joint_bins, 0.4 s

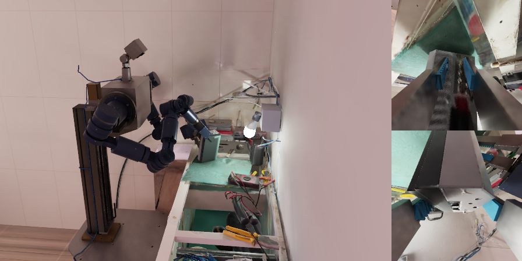R joints 149 -112 30 90 26 -90 55, 416 62 162, 45 54 -72, -53 80 27, 59. L joints 60 103 93 112 -9 -113 28, 376 132 58, 43 -37 -82, 66 75 1, 25. Camera 526 -1714 845, -10 93 -34, 99 10 0

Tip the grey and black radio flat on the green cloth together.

116 145 151 135 143 145 118 53 121 132 130 123 132 127 126 70
